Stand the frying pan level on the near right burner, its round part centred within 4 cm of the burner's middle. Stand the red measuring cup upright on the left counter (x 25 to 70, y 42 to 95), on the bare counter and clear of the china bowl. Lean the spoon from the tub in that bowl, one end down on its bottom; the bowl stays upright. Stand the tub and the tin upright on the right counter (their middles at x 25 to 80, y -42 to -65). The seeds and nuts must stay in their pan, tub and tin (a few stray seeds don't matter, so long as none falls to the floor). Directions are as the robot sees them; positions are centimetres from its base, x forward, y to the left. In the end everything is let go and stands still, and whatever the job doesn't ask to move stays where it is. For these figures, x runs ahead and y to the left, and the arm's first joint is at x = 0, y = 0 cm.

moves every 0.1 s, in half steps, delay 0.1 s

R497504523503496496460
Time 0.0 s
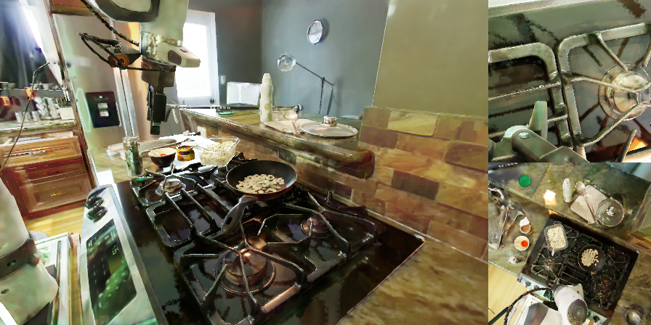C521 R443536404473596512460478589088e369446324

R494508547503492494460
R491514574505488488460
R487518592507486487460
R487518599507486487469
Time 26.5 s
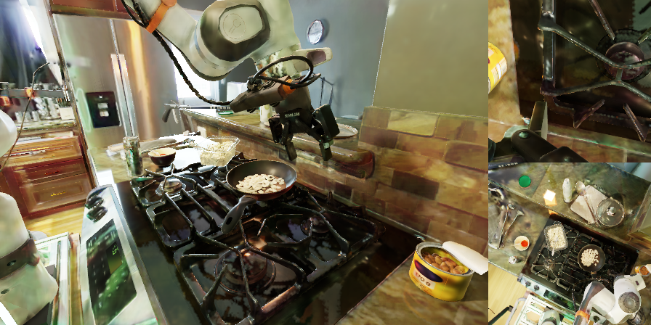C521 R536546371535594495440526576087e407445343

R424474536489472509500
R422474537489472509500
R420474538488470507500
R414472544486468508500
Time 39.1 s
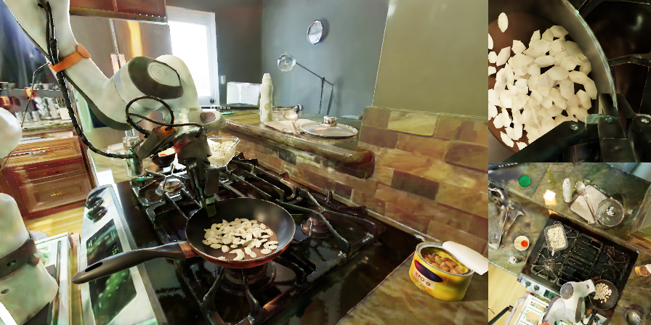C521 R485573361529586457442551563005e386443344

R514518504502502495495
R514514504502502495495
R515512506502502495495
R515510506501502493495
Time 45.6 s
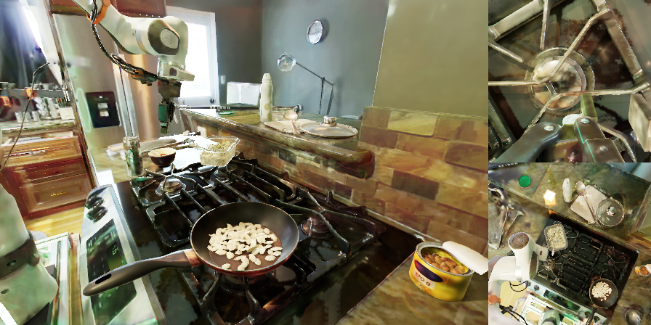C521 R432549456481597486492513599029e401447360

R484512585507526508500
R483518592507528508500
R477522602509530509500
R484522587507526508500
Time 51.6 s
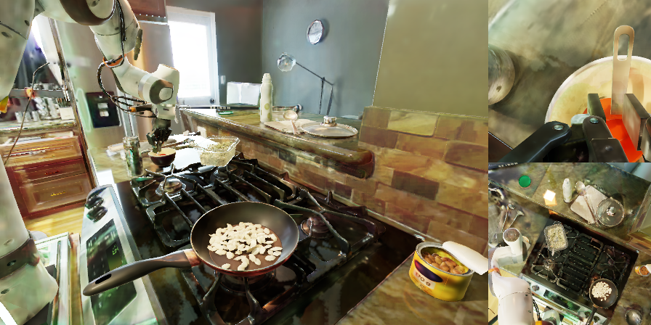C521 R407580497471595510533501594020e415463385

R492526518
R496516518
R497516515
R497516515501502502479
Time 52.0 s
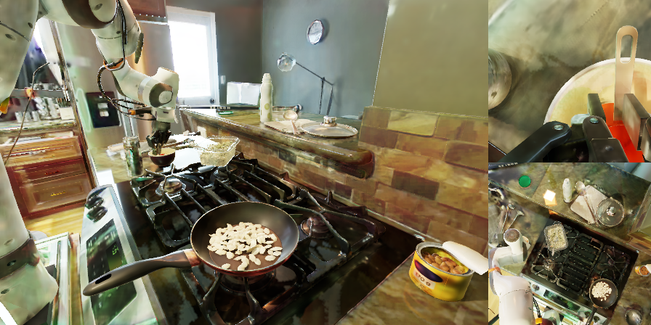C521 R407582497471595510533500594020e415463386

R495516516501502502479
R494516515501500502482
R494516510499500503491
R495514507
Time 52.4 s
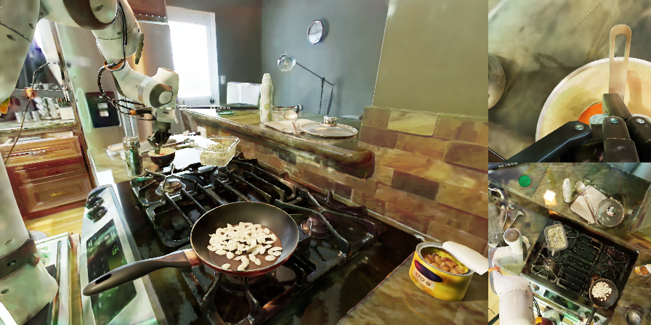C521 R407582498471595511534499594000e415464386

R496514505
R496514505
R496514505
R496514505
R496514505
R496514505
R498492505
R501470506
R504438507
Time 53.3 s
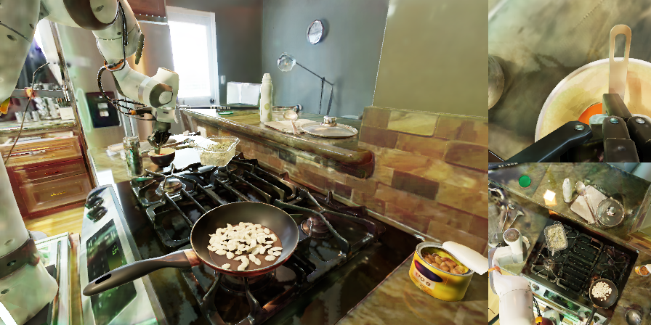C521 R407582499471595511534499594000e415464386

R507408505
R507398501
R504398495
R500424488
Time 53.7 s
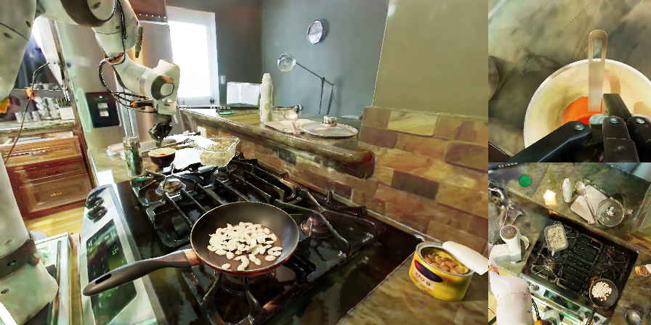C521 R409572501472595512534499594000e414462385

R497450486
R496472484
R495480487497500506500
R495482487498500505500
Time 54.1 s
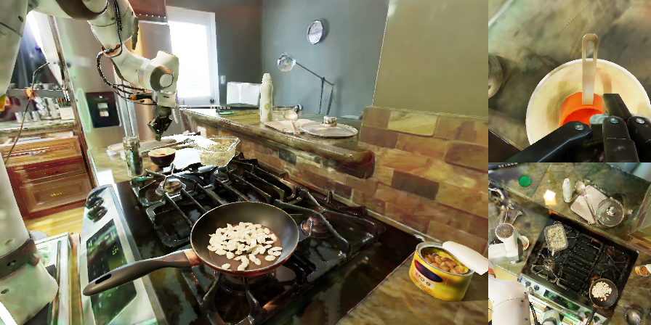C521 R409568501472595511534499594000e413460383

R497482490
R498484492
R497488495
R497496495
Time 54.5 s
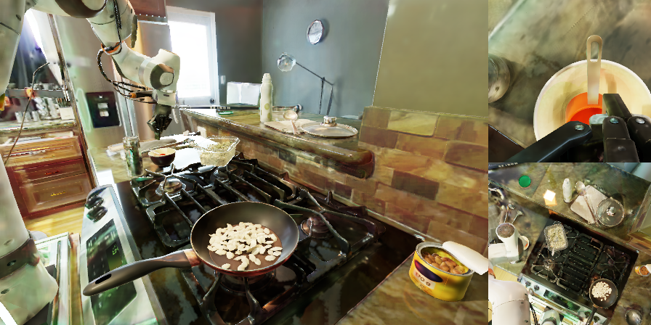C521 R409566500470595511535500594000e412460382

R498502497
R498504497
R501506497
R502504499
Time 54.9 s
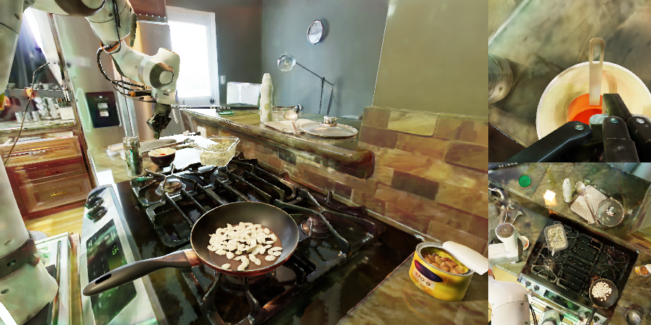C521 R408565499470595511534500594000e412459382

hold
hold
hold
hold
R499500503500500500532
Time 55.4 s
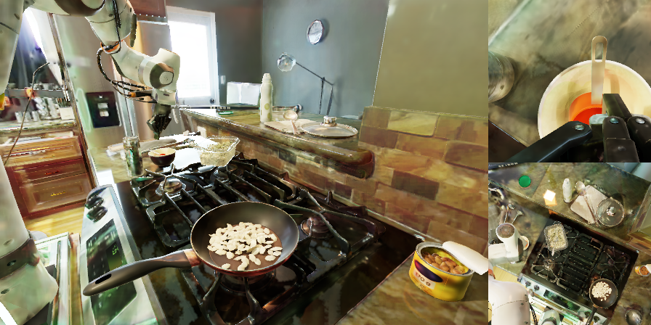C521 R409566499470595511534500594000e412459382

R499500503500500500532
R499500503500500500529
R499500503500500500521
R499500503500500500512
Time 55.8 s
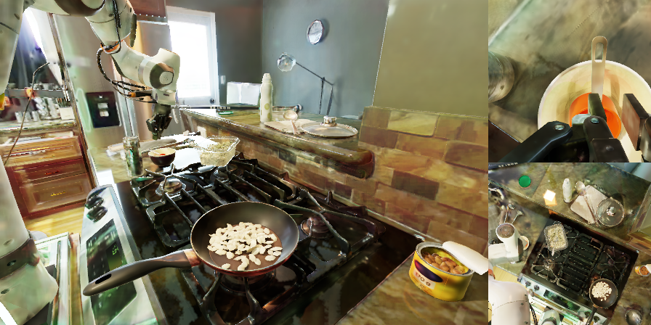C521 R409566499470595511534500594028e412459382

hold
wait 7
R501518502
R500538500
R498560501
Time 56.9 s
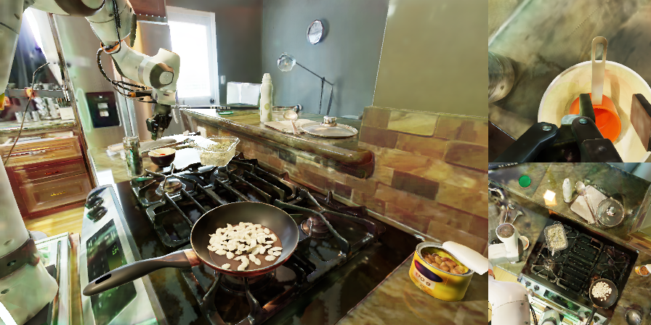C521 R408566499470595511534500594032e413460382

R497572499
R498566501
R498558501
R499548503
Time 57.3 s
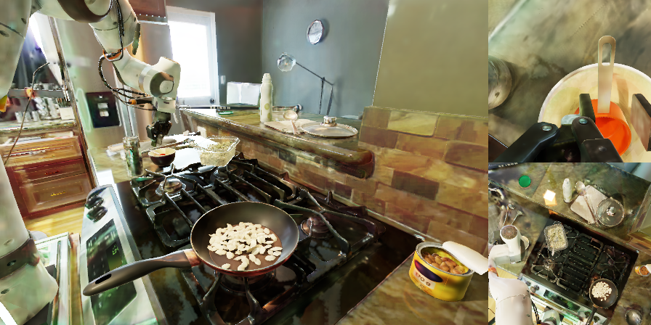C521 R407574499468594511535501594032e414462384

R501536502
R503534501
R503534501501500493500
R503534501499500494500
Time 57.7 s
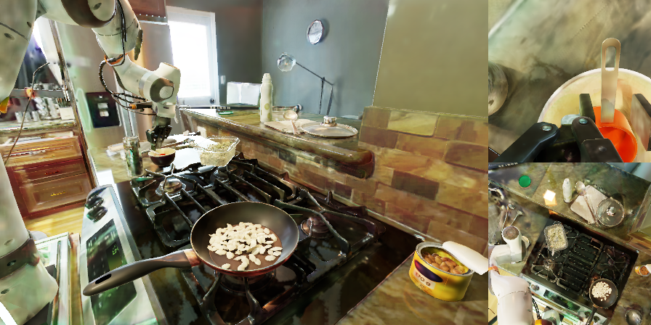C521 R406578499468594511535501594032e415463386

R503532501
R503530501
R504532503
R504532503
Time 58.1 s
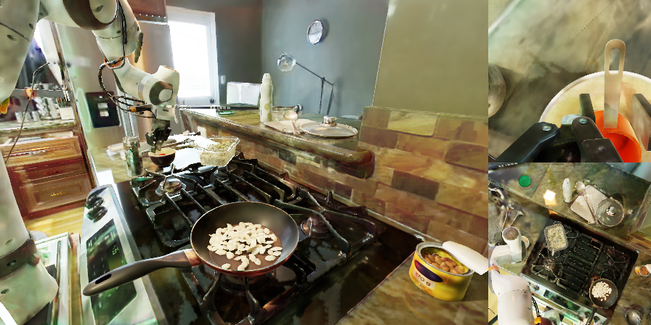C521 R405580499469594511534501594032e415464387

R504528503
R504524503
R505518502
R507516501
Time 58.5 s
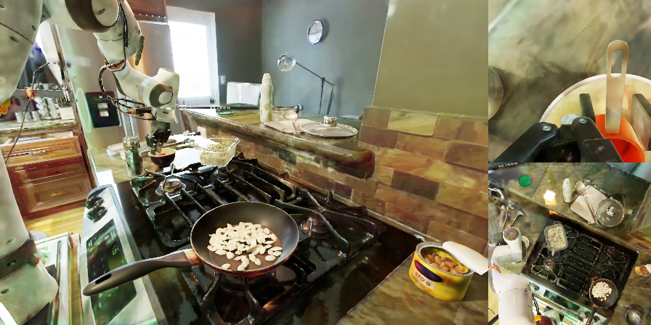C521 R405582500469594511534501594032e415465387

R507514501
R507514501
R505512502
R503510501
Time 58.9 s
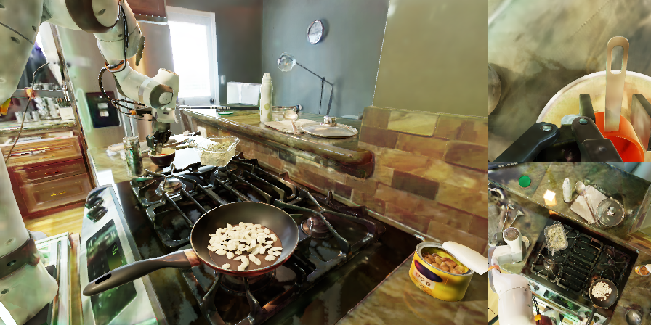C521 R406583500470595510534500594032e415465388

R501504502
hold
hold
hold
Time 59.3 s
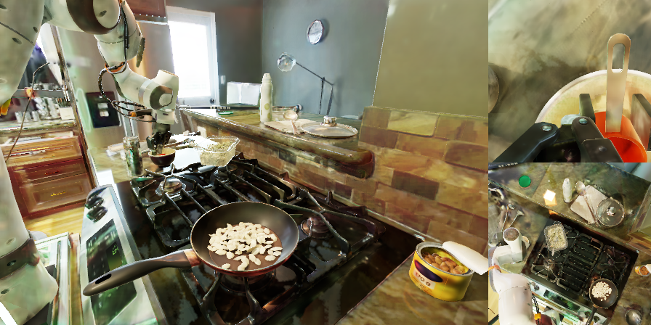C521 R406584500471595510535501594032e415465388

hold
R500498500502500499468
R500498500502498499468
R500498500500498500471
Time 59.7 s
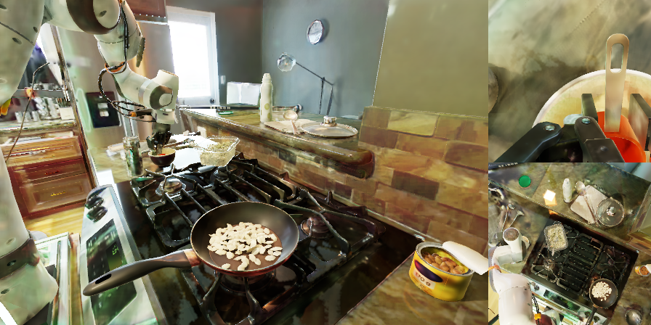C521 R406584500471595511535500594019e415465388

R499498498500498500480
R499498498500498500487
R499498498500498500487
R499498498500498500487
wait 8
R502476499
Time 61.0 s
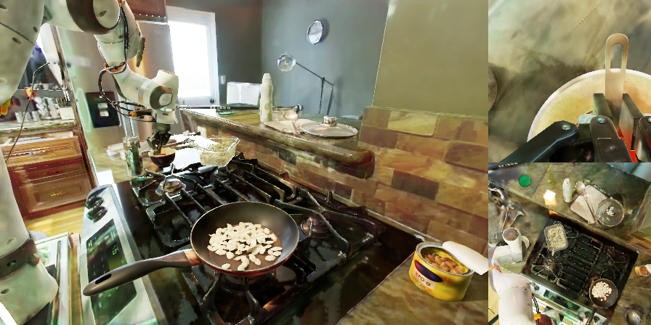C521 R406584500471595511534500594013e415465388

R504456500
R507424501
R511402499
R510402497
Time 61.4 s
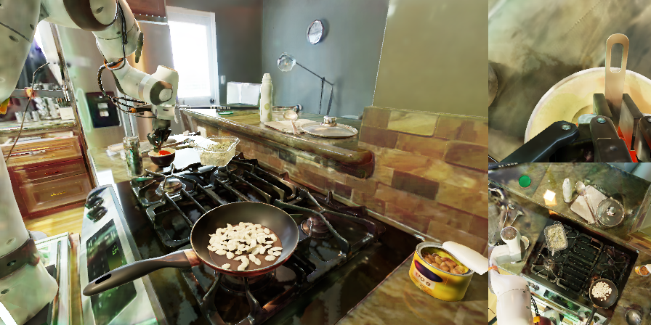C521 R407577501472595511533499594013e413463386

R506414494
R503446494498504505490
R499474494498504505490
R499492494498504505490
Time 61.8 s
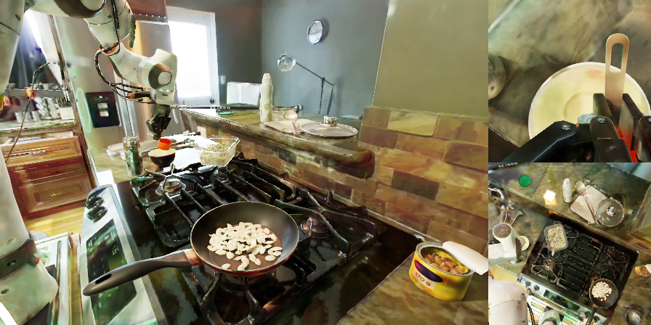C521 R408566501473596511533498595013e411460383

R497500495497504506490
R497502495497504506490
R498500497499504507490
R499500498498504505490
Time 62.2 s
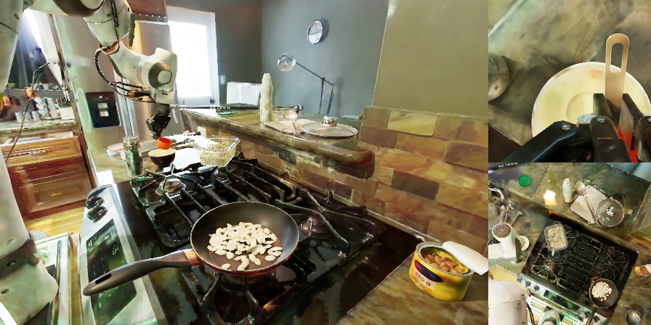C521 R408566500472595510533499594013e411460383

hold
hold
R497502502
R497502502
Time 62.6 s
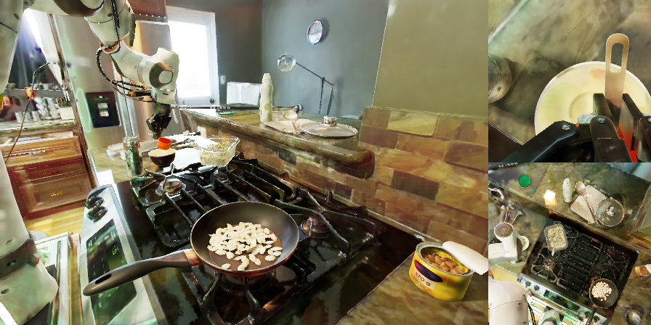C521 R408565500471595510534500594013e411460382

hold
hold
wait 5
R519500517501494493490
R534502532498490485490
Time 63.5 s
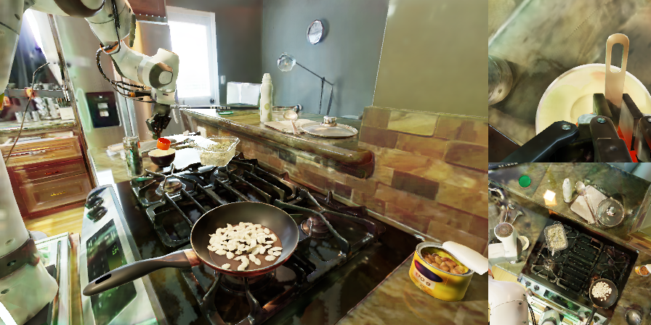C521 R408566500471595510534500594013e412460383

R555504549495482475490
R569508562492478470490
R563510563493480472490
R566512568492480470490
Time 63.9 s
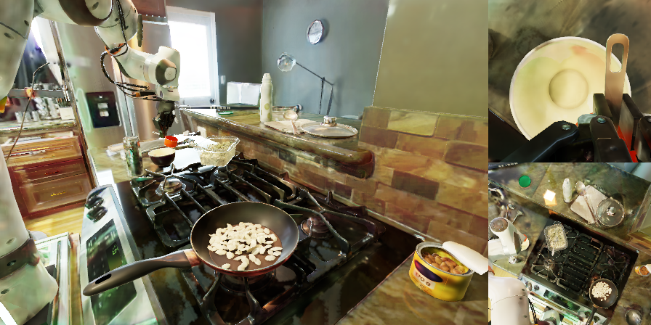C521 R416565506481598506524498597013e413464388

R571514573493478467490
R565512567494478469490
R563526568492478470490
R562542566492476470490
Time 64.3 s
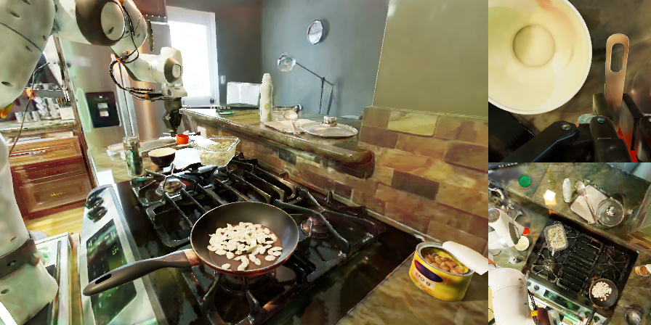C521 R425567514495600502516499599013e413473396

R547536551494480478490
R532552541497484483490
R525558532498488488490
R519544521499490489490
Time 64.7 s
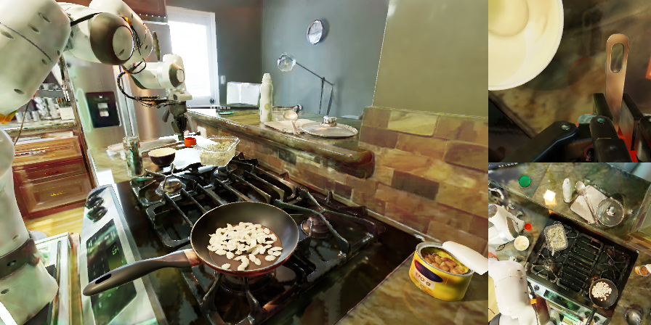C521 R431575519502600499510501599013e413480403

R513544520501490490490
R511542519502490492490
R508540518504490491490
R508534518504492491490
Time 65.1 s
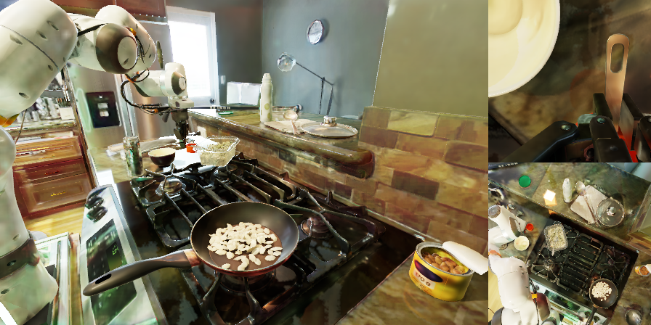C521 R431582519502600498510502600013e414484405

R507530517504492491490
R507524517504492491490
R507520517504492491490
R508520514505492493490
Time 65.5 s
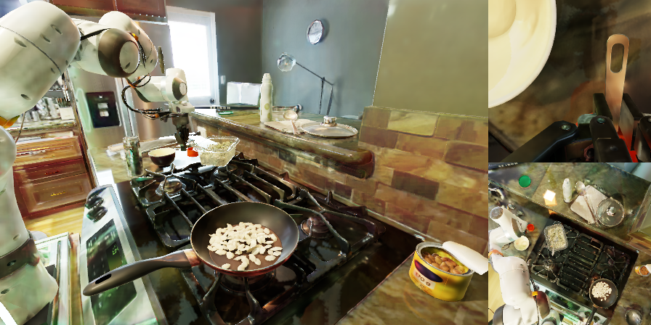C521 R431586519503600498509502600013e414486406

R508520514505492493490
R508520514505492493490
R507518512502492492490
R506512510502492492490
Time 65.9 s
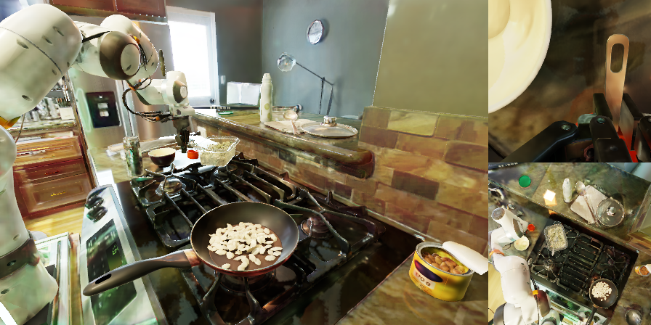C521 R432589519502600498509502600013e414487407

R505508513502492492490
R506502515504492491490
R506502515504492491490
R506502515504492491490
R508502514505492493490
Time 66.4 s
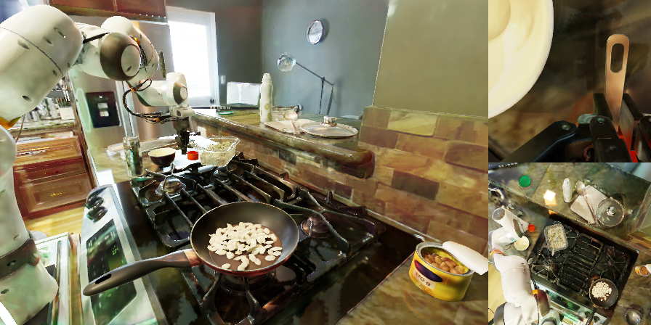C521 R432589520503600498509502600013e414488407

R504502511503494494490
R504502507503496496490
R502500503
hold
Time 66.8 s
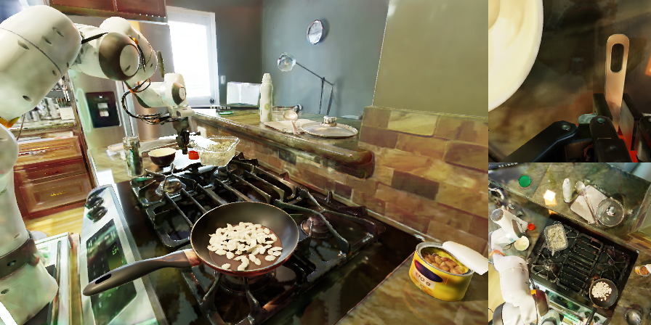C521 R432590521506600500506500600013e413488407

hold
hold
hold
R499500498500500500517
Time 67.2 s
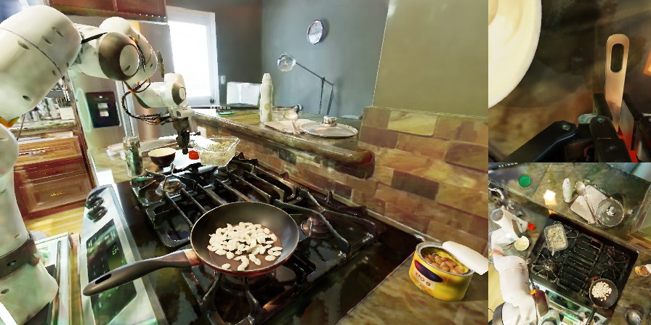C521 R432590521506600500506500600013e413488407

R499500498500500500517
R499500498500500500517
R499500498498500501509
hold
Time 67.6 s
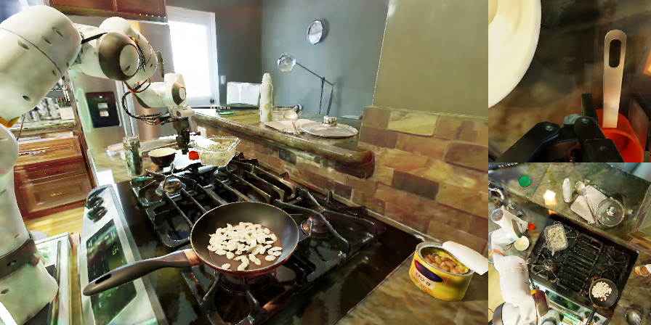C521 R432590521506600500506500600030e413488407

hold
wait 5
R499474498
R499448498
R500412496500498500500
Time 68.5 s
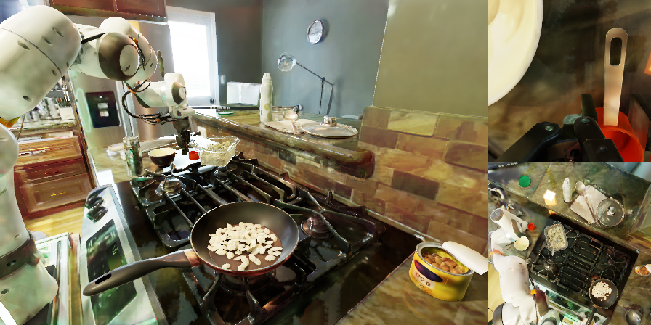C521 R433588521506600499506500600029e413487407

R499384487499496503500
R505364465497486504540
R511356446496476505540
R522360421494464506540
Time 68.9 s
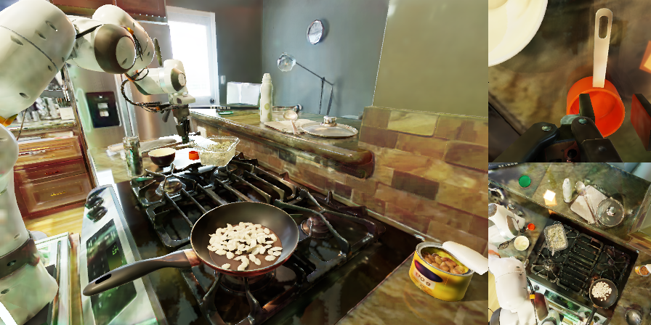C521 R435571521507600499500501600041e413482404

R529370401492456507540
R533386383491450508538
R533398371490448506530
R530422373490452506522
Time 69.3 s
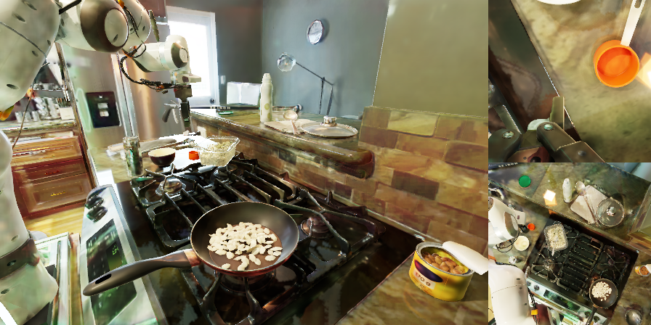C521 R442552509505600497475504597075e414471395

R523442377491458505513
R519458386491462505500
R517474387493464504500
R520482388493464504500
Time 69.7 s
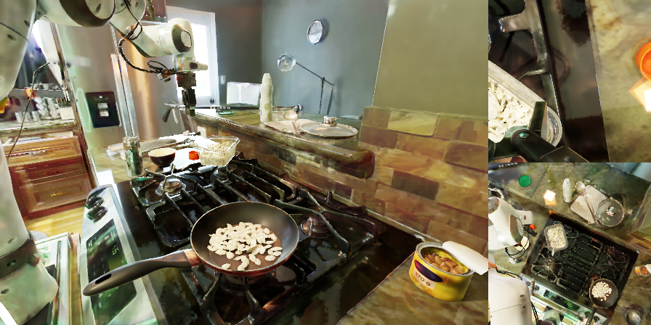C521 R449543496504600494455507589088e414462385

R522488384493466504500
R514492410497476502500
R514496410497476504500
R515498409497474504500
